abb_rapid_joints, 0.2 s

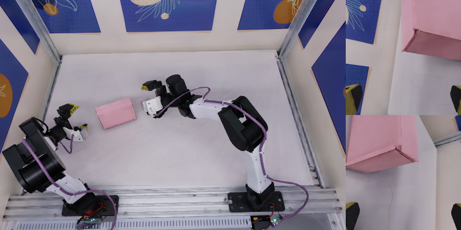R joints 38 121 76 15 -26 -76, 406 104 108, 35 83 -43, 57 18 80, 94. L joints 39 89 30 17 69 114, 326 367 110, 78 -56 -26, -38 -11 -92, 94. Camera -178 -5 964, 51 0 -86, -2 -100 -1
T_ROB_R: MoveAbsJ [37.9,120.6,76.1,15.3,-26.1,-75.7], vmax, fine, tool0;
T_ROB_R: g_MoveTo 94.1;
T_ROB_L: MoveAbsJ [39.4,89.4,29.5,16.7,69.2,113.8], vmax, fine, tool0;
T_ROB_L: g_MoveTo 93.7;

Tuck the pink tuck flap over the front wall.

Stop;
